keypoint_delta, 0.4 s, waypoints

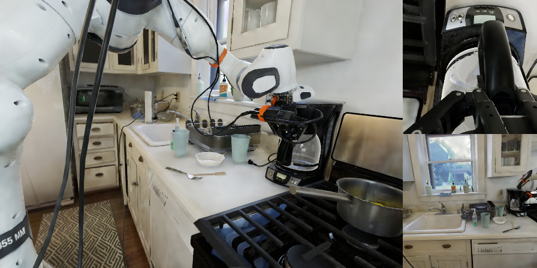R 326 187 733, 33 91 26, -61 0 79, 29. Camera 344, 1 22 98, 100 -4 0

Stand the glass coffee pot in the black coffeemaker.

R499503500484501516513501479
